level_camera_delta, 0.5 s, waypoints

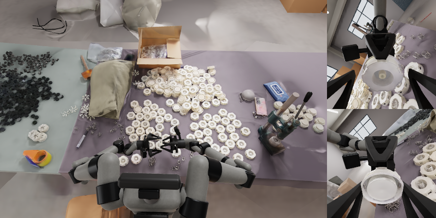R -9 1064 458, -100 0 -4, -3 61 79, 60. L -25 1063 457, 100 0 3, 1 80 -60, 87. Camera 1203, 0 83 56, 100 0 0

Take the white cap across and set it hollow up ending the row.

R500500500500500500492 L501501500499500500465
